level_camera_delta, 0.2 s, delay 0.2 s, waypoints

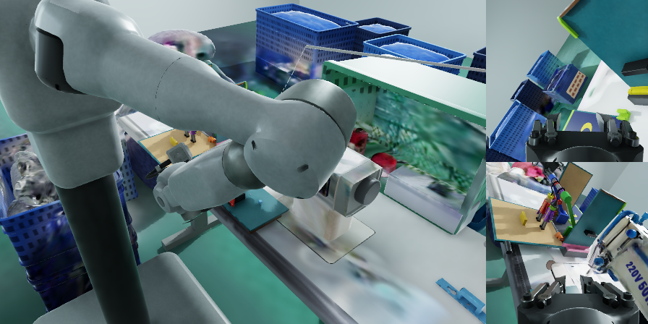R -80 567 808, 11 43 90, 84 -51 15, 24. L -192 578 1380, 93 34 15, -16 72 -68, 57. Camera 711, 0 58 82, 100 0 0

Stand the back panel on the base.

R501500500500500500501 L502512517485489503501
